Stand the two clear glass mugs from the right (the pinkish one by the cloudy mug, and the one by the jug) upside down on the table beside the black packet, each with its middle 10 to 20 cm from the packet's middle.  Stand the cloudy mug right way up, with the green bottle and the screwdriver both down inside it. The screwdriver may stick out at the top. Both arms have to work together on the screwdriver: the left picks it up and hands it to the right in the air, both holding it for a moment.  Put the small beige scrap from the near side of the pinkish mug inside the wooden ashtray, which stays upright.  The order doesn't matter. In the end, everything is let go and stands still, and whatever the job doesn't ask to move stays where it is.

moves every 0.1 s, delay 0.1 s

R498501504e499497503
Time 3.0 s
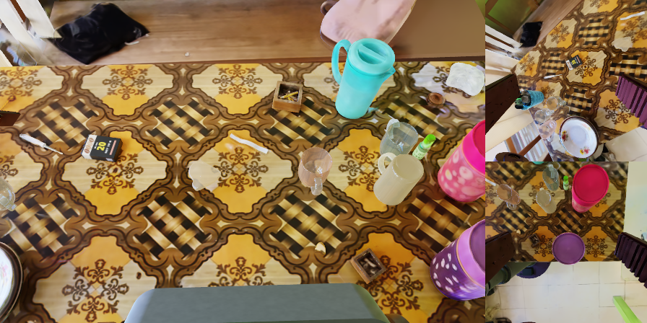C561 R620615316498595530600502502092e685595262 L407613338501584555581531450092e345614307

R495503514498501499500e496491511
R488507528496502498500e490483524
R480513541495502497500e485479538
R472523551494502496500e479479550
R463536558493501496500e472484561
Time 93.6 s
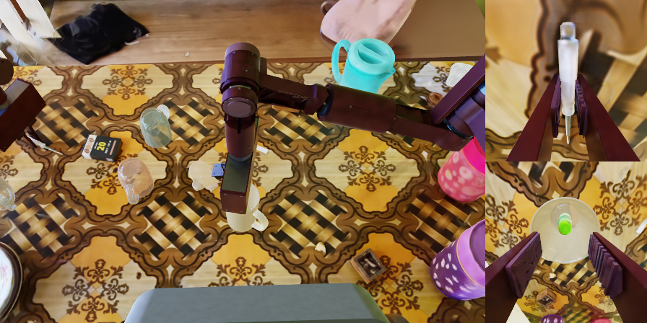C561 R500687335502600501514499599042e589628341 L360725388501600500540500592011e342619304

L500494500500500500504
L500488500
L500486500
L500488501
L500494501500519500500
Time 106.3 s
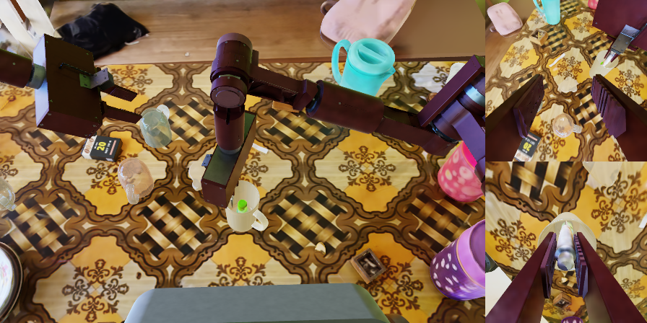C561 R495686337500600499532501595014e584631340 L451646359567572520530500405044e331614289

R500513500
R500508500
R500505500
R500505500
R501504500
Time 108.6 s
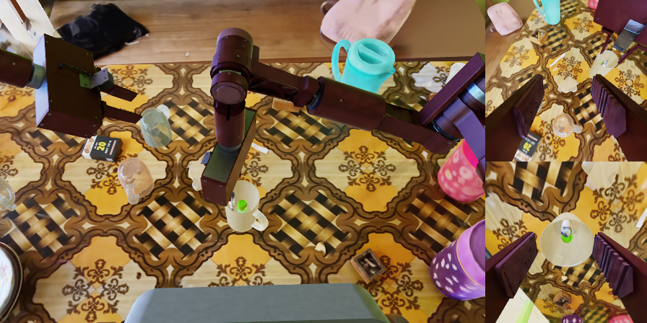C561 R495682337499600499532501595050e586629340 L451646359567572520530500405044e331614289

R509500503501500500500e511498501
R534501508503499500500e537492502
R561502510505499500500e565485500
R574503506505499499500e577481494
R569503499503499499500e570482489
R546502496e547488490
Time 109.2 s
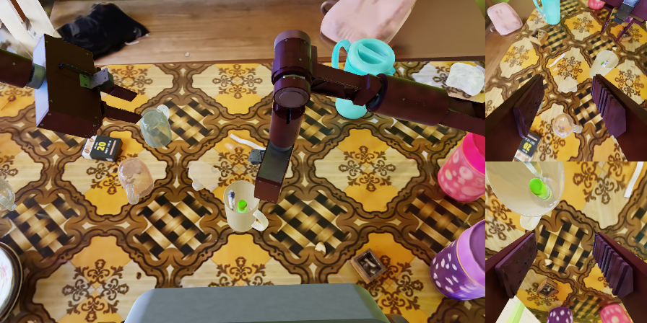C561 R521683340500600505530495595050e608623341 L451646359567572520530500405044e331614289

R519501498e519495495
R504500500
hold
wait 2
R503509497e503500499
R511532490501499499500e512502496
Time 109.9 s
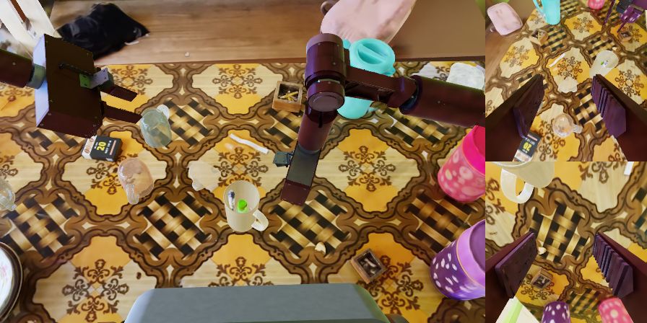C561 R529685339500600506529494595050e621621338 L451646359567572520530500405044e331614289

R522555478500498499500e521504493
R531568465498497499500e528504490
R536567456496497499500e528504489
R533553455495498500500e525503490
R522532468496499501500e516501493
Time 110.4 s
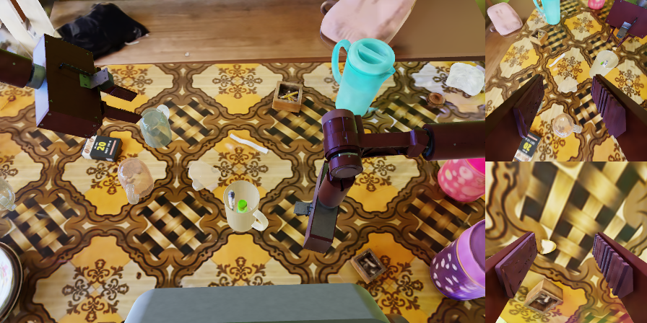C561 R543714323501600503525497597050e631622335 L451646359567572520530500405044e331614289

R509512488e507500497
R502502498
hold
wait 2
R500502500500500500494
R500503501500500499494
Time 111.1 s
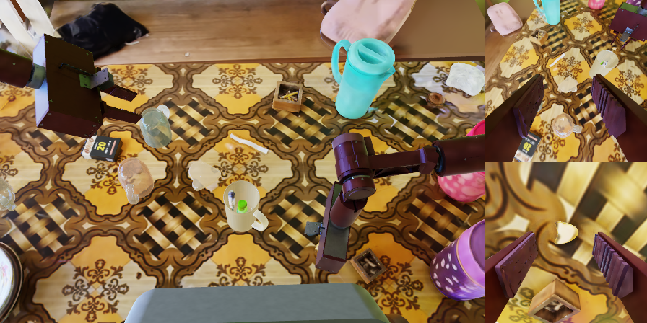C561 R548719317501600500524500597047e635623333 L451646359567572520530500405044e331614289

R500503501
R499503500
R500503500
R500502500e498491501
R500502500e497490501
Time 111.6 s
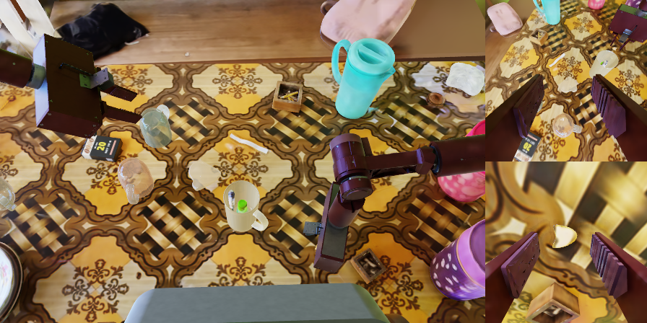C561 R548721317501600500524500597045e634623334 L451646359567572520530500405044e331614289

R500502500
R499502500
R500502500
R500502500
R500503500
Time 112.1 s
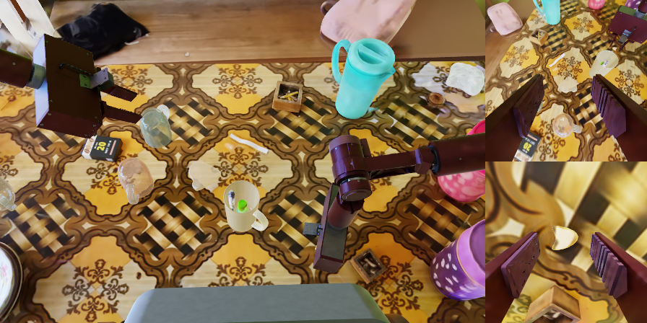C561 R547722317501600500524500597045e633621334 L451646359567572520530500405044e331614289

R500503500e497492501
R499502500e496490501
R500501500
hold
hold
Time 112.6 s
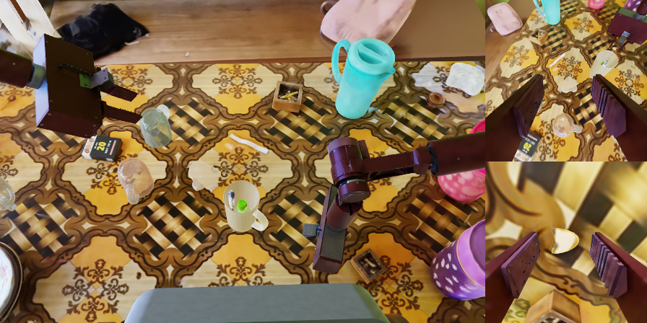C561 R547723317501600500524500597045e632619334 L451646359567572520530500405044e331614289

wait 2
R500501500499500500495
R500503499499500501495
R500503499
R501503500
R500502500500500500495
R500501500500500500495e497495501
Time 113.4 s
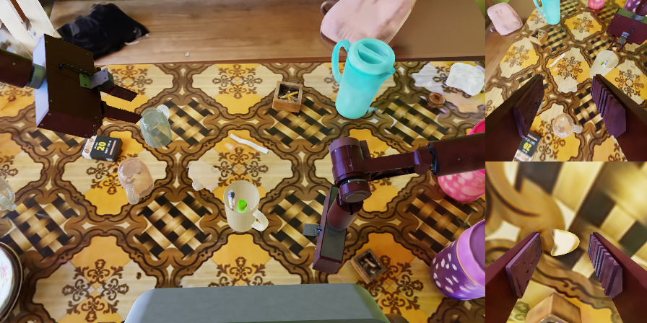C561 R547724317501600500525500597040e633620334 L451646359567572520530500405044e331614289

R500500500500500500493e498494501
R500500500500500500493
R500500500500500500493
R500500500500500500493
R500500500500500500493
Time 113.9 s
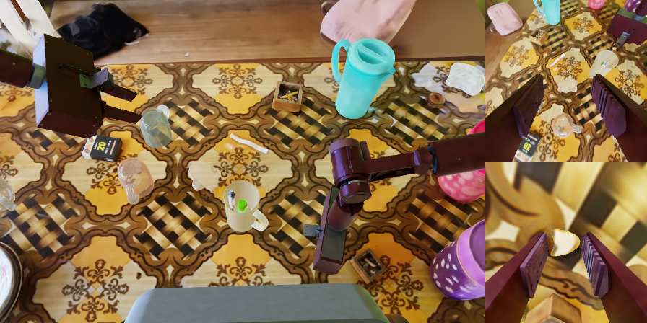C561 R547724317500600500525500597028e632619334 L451646359567572520530500405044e331614289

R500500500500500500493
R500500500500500500493
R500500500500500500493
R500500500500500500495
R500500500500500500495
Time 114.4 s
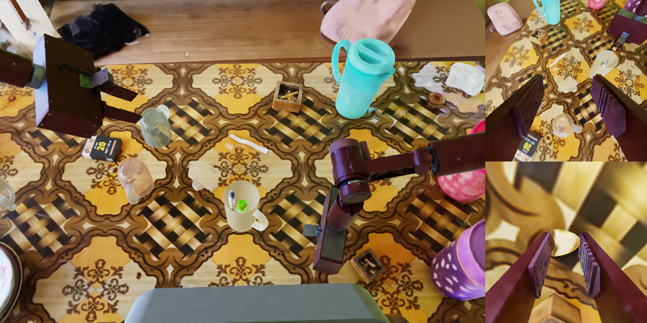C561 R547724317500600500525500597024e632618334 L451646359567572520530500405044e331614289

R500494500500500500506
R500488500
R500486501
R500488501
R500494500
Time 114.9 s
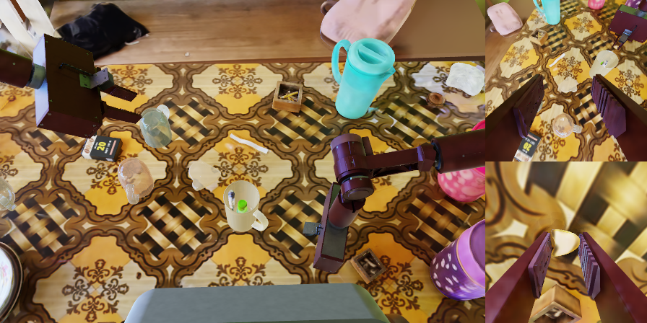C561 R547720317500600500525500597024e633616334 L451646359567572520530500405044e331614289

Re498494500
Re498495500
hold
hold
hold
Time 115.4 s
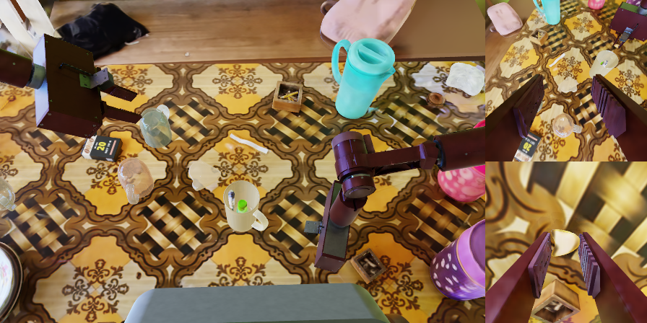C561 R547719317500600500525500597024e632614334 L451646359567572520530500405044e331614289

R498500505e498500501
R493500517501503500500e495501502
R487500533503508501500e492501504
R482498548505511502500e488501505
R479496560507513502500e485502506
R477494570508515502500e481503507
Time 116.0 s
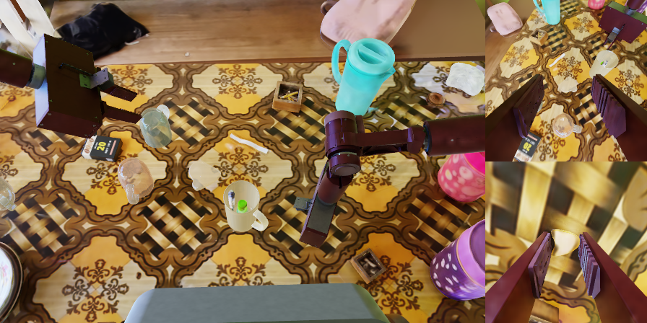C561 R539718338499600507540494592024e627615336 L451646359567572520530500405044e331614289

R478491577508517503500e479503508
R480489582507519503500e478503507
R484487584507520503500e475503508
R489484582508521504500e476503507
R494483578507521504500e476503506
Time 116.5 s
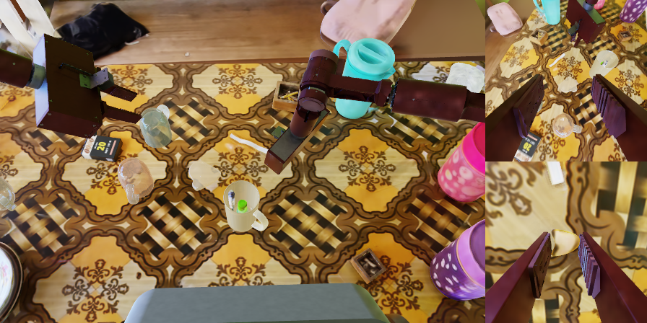C561 R529713378497598520568487572024e616616339 L451646359567572520530500405044e331614289

R499484572506520503500e475503505
R503485565506519503500e476503504
R506487557505519504500e478503503
R509489548503517503500e480503503
R510491539502514502500e482503502
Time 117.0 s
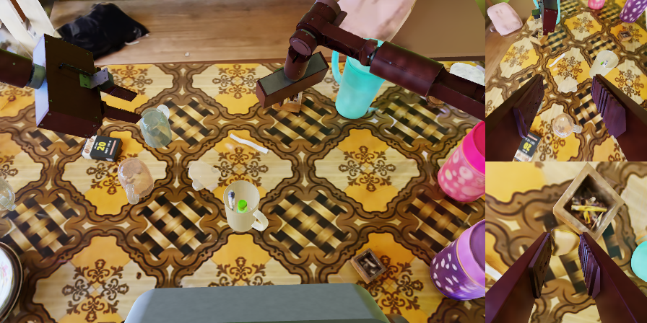C561 R529704417501595532592487538024e604618341 L451646359567572520530500405044e331614289

R510494530502512502500e486502501
R508496520502509502500e491501501
R504497511501505501500e495500500
R501499504e497500500
hold
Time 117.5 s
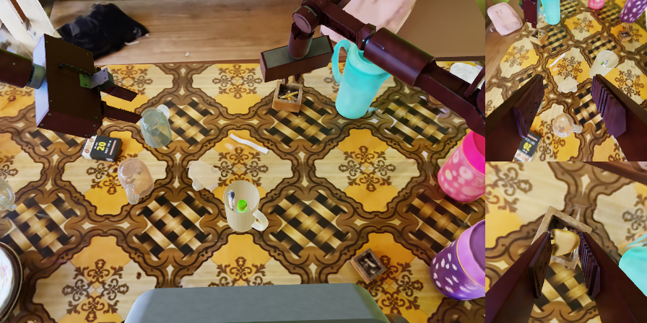C561 R532702426503594533596488524024e598619341 L451646359567572520530500405044e331614289

hold
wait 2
R501506500
R501512500
R501508500
R501508500
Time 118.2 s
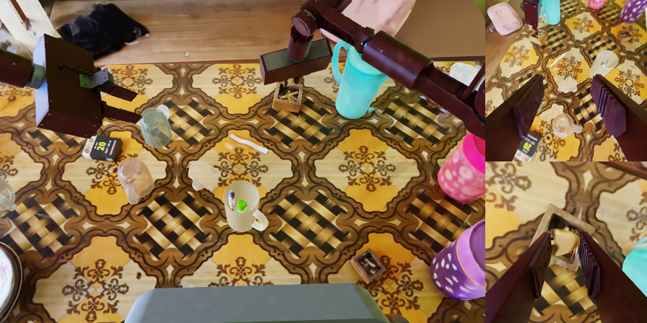C561 R532705426503594533596488524024e598620341 L451646359567572520530500405044e331614289

R500512500
R500514500
R500514500
R500514500
R500514500
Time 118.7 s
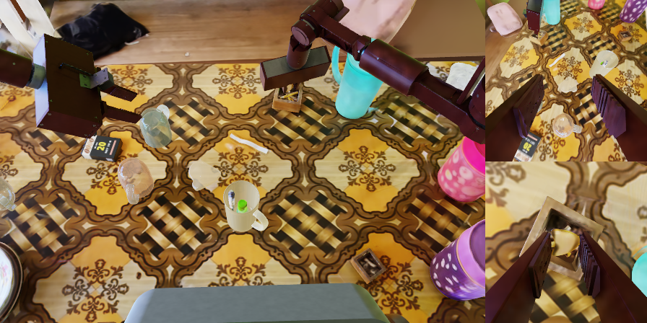C561 R532712426503594533596488524024e598623341 L451646359567572520530500405044e331614289

R500509500
R500505499
R500505500
R500503500500500500514
R500501500500500500509
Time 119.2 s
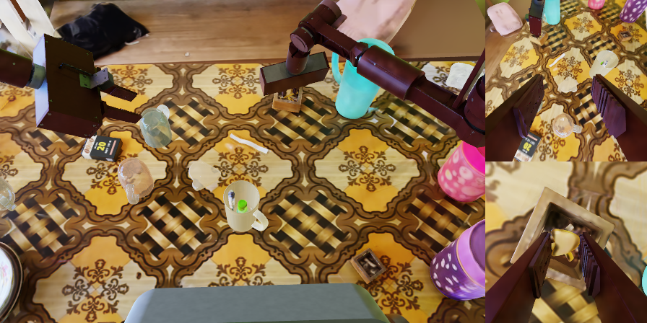C561 R532715426503594533596488524033e597625341 L451646359567572520530500405044e331614289

hold
hold
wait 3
R500494500
R500488500
R499486498500500500527
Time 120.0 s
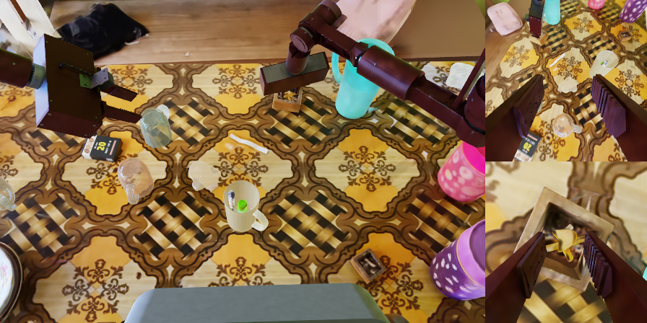C561 R533713427503594533596488524033e598625341 L451646359567572520530500405044e331614289

R499486496500500500527
R500486495500500500507
R500487495
R499487496
R499486496
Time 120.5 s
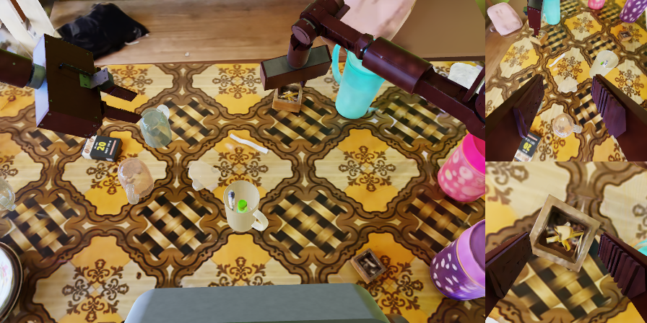C561 R532706424503594533596488524060e600620341 L451646359567572520530500405044e331614289

R500486496
R500487496
R499492498
R500498500
hold
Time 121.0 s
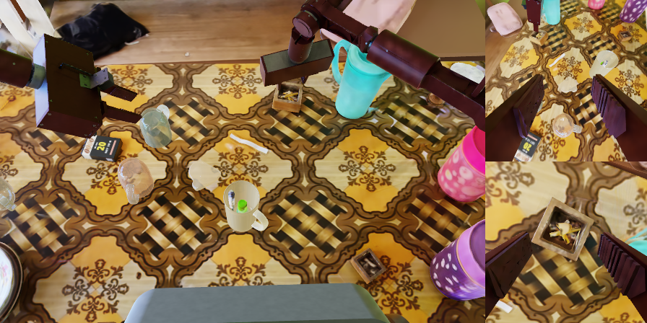C561 R532701423503594533596488524060e601617341 L451646359567572520530500405044e331614289

hold
hold
hold
hold
hold
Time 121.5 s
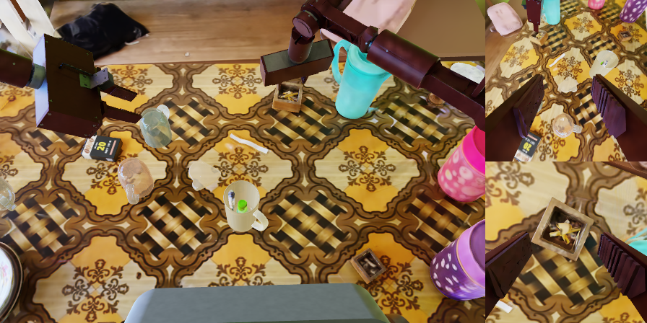C561 R532701423503594533596488524060e601617341 L451646359567572520530500405044e331614289

hold
hold
hold
hold
hold
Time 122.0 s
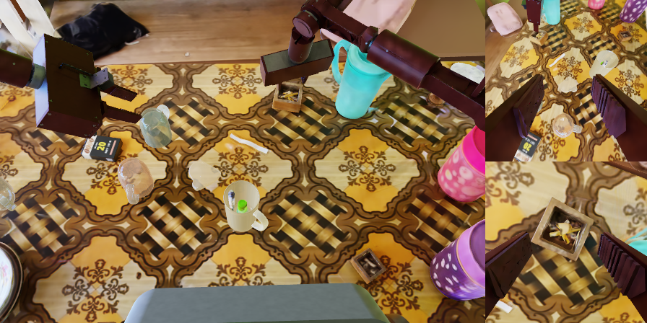C561 R532701423503594533596488524060e601617341 L451646359567572520530500405044e331614289

hold
hold
hold
hold
hold
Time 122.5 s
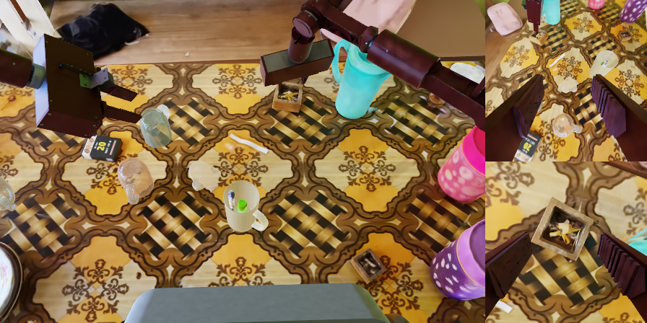C561 R532701423503594533596488524060e601617341 L451646359567572520530500405044e331614289

done
